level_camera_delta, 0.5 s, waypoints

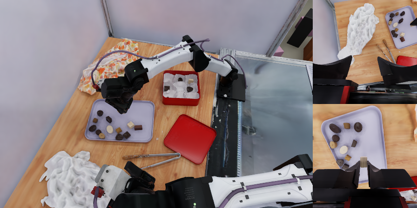R -164 740 467, -51 85 15, 29 1 96, 22. L -92 585 84, -70 64 30, 39 0 92, 86. Camera 817, -1 83 55, 100 1 0

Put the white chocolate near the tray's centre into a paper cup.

R649463644499500500493 L500500500
